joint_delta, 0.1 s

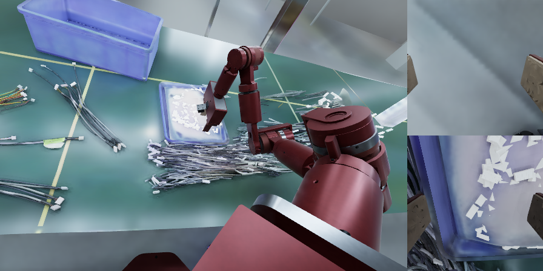R joints 146 -51 -75 -94 31 135 -60, 435 -558 101, 0 0 -100, 73 -68 0, 74. L joints 62 88 -74 -78 8 52 -20, 517 408 -151, 52 0 -85, -1 -100 -1, 74. Base. Head -52 62. Camera 249 -56 653, 20 -61 -77, -72 -62 31

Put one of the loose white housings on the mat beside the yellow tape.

R500500500500500500500499 B509495509 E500500
